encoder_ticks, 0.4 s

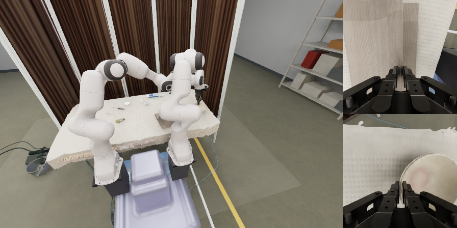R joints -22 30 -14 -113 2 133 9, 455 -595 59, -19 1 -98, -98 -1 19, 5. L joints -30 30 -35 -106 21 129 -38, 303 -307 144, -1 1 -100, -99 -15 1, 10. Camera -645 -38 874, 76 -19 -62, -25 -97 -1
1803,2395,1883,761,2067,3565,2150,5,1703,2385,1654,837,2289,3515,1612,10

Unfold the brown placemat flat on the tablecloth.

1803,2395,1883,761,2067,3565,2150,0,1756,2351,1667,918,2236,3421,1642,0
